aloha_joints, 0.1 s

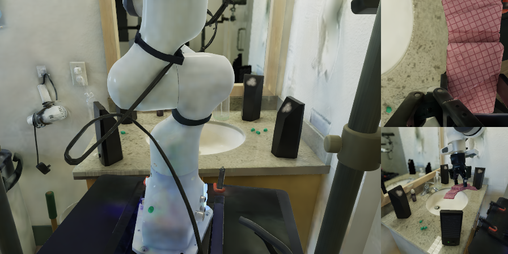R joints 23 -14 -8 -144 12 116 -73, 344 144 239, -29 15 -94, -94 14 31, 60. Camera -564 -122 526, 90 14 -40, 15 -99 0
[0.403, -0.245, -0.141, -2.520, 0.213, 2.020, -1.270, 0.69]

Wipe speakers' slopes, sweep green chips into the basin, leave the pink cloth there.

[0.433, -0.180, -0.106, -2.391, 0.308, 1.873, -1.079, 0.23]
